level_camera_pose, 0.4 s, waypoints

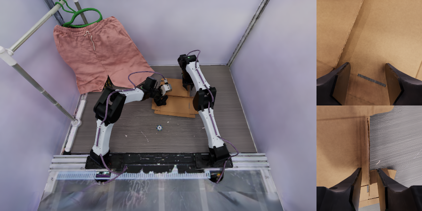R 209 807 599, 28 95 11, 96 -26 -11, 21. L 32 835 520, 76 61 20, 26 0 -97, 55. Camera 855, -1 87 49, 100 1 0
R552702400528595511596474489021 L508709380576561520526500403055

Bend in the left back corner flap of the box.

R551697399528594520596474488022 L509711376576563516522498403055
